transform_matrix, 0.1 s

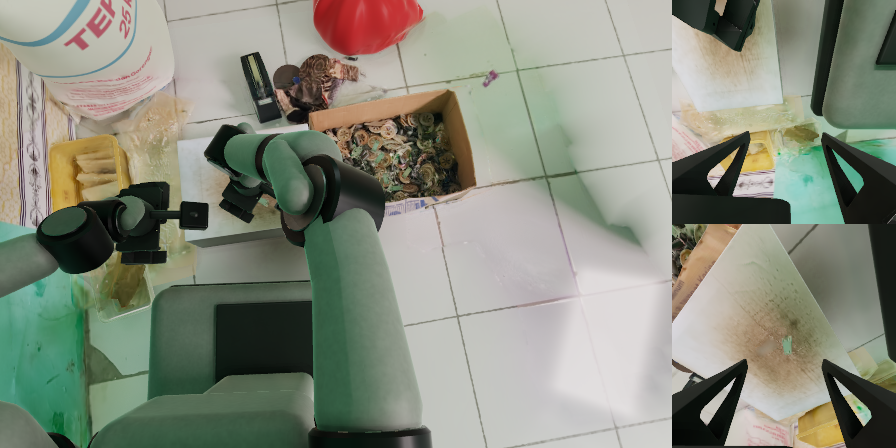R 380 18 162, 0 0 -100, -84 55 0, 89. L 292 174 265, -5 -1 -100, -100 0 5, 89. Camera 154 -117 985, 18 -3 -98, -5 -100 2
right matrix: -0.548 -0.837 0.003 0.380 -0.837 0.548 -0.002 0.018 0.000 -0.003 -1.000 0.162; gripper: 0.089
left matrix: -0.005 -0.999 -0.045 0.292 -1.000 0.005 -0.008 0.174 0.008 0.045 -0.999 0.265; gripper: 0.089

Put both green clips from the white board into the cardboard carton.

right matrix: -0.548 -0.837 0.003 0.379 -0.837 0.548 -0.001 0.018 0.000 -0.003 -1.000 0.156; gripper: 0.083
